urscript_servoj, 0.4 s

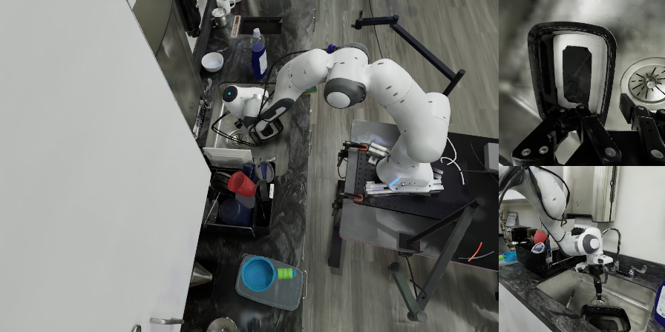R joints -8 49 0 -89 -24 132 53, 662 -153 112, -10 -29 -95, 70 65 -28, 45. Camera 352 660 1324, 19 -42 -88, -97 -24 -10
servoj([-0.1414, 0.8562, -0.0032, -1.5607, -0.4152, 2.3042, 0.9293])
rq_move(124)

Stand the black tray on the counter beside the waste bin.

servoj([-0.1221, 0.9343, -0.0203, -1.4717, -0.4253, 2.2965, 0.9572])
